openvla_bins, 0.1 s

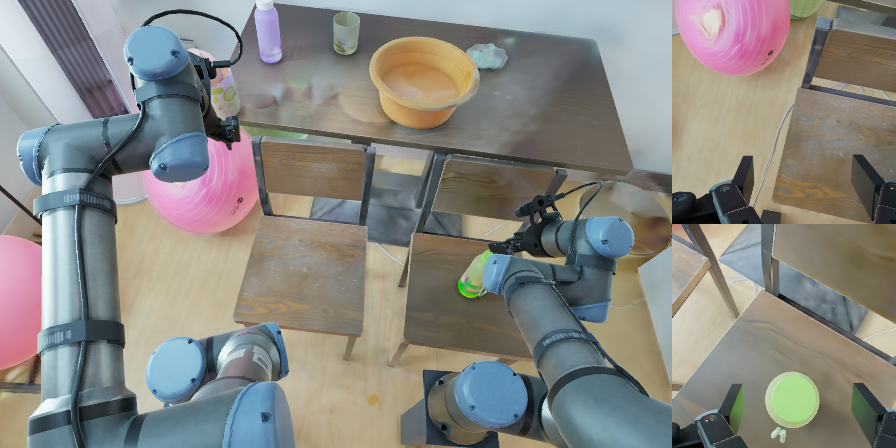R 421 46 1025, -23 7 97, 91 -34 24, 74. L -253 -159 831, -6 20 98, 99 -8 8, 67. Camera 1180, 3 -52 -85

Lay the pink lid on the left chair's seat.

128 127 126 128 128 128 218 128 128 128 128 128 128 197
